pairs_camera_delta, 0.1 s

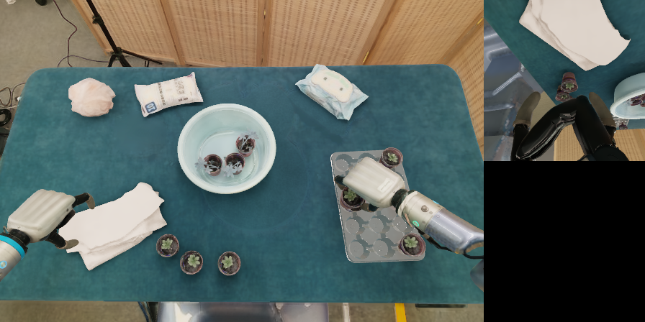R 264 83 750, -16 53 83, -69 -66 28, 51, tips -20 91 124, -36 133 144, -29 81 87, -42 78 75, -55 82 61. L -346 135 689, 52 45 72, 28 -89 35, 69, tips 33 80 127, 49 139 137, 46 76 89, 53 76 66, 69 76 56. Camera 859, -2 -37 -93

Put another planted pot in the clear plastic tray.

R: position x=+26 y=-21 z=+10 rotation rx=+0.1 ry=+1.9 rz=+4.6 grip=-13 index index_x=+0 index_y=+0 index_z=+0 | L: position x=+0 y=+0 z=+0 rotation rx=+0.1 ry=+0.1 rz=+0.0 grip=+4 thumb thumb_x=+0 thumb_y=+0 thumb_z=+0 index index_x=+0 index_y=-1 index_z=+0
